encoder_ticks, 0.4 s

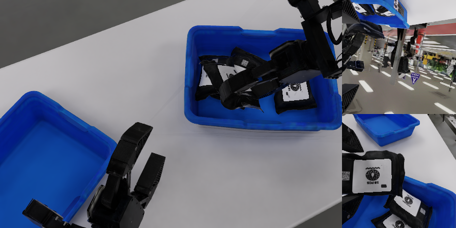R joints -36 -44 26 -76 -113 70 -25, 483 -189 149, 23 59 -77, -2 -79 -61, 73. L joints 5 20 -19 -104 116 28 1, 444 -14 226, 67 -75 -2, 15 11 98, 99. Camera 214 66 810, 39 -18 -90, -42 -91 0
1644,1544,2348,1186,757,2840,1762,73,2104,2281,1833,868,3371,2370,2064,99

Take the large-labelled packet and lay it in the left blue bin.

1681,1577,2326,1230,722,2860,1898,32,2104,2281,1833,868,3371,2370,2064,99
